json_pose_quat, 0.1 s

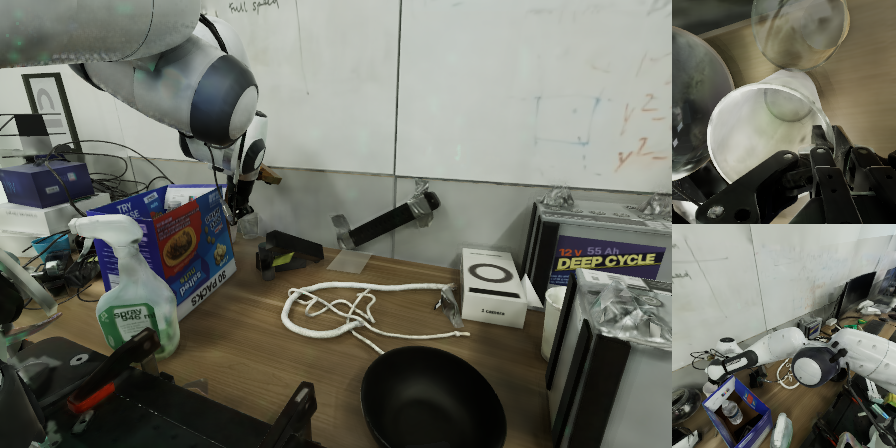R 714 460 89, 8 42 -90, -19 -88 -43, 6. Camera 1 -245 416, 84 42 -34, 44 -90 -3
{"arm": {"position": [0.714, 0.460, 0.089], "rotation": [0.219, -0.970, 0.103, -0.018], "gripper": 0.006}}

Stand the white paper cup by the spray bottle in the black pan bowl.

{"arm": {"position": [0.717, 0.466, 0.089], "rotation": [0.260, -0.959, 0.105, -0.025], "gripper": 0.008}}
